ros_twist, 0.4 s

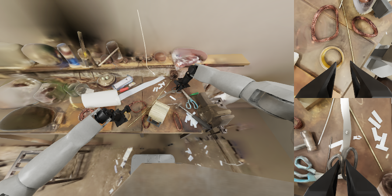R 664 -207 69, -15 35 -93, 91 41 1, 17. L 398 227 66, 23 -35 -91, -84 -55 0, 37. Base. Camera 160 62 726, 54 1 -84, 0 -100 -1

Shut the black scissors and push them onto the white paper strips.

right_twist: {linear: {x: 0.034, y: -0.010, z: -0.083}, angular: {x: -0.02, y: -0.01, z: 0.00}}
right_gripper: {position: 0.000}
left_twist: {linear: {x: 0.000, y: 0.000, z: 0.000}, angular: {x: 0.00, y: 0.00, z: 0.00}}
left_gripper: {position: 0.036}
cmd_vel: {linear: {x: 0.000, y: 0.000}, angular: {z: 0.000}}
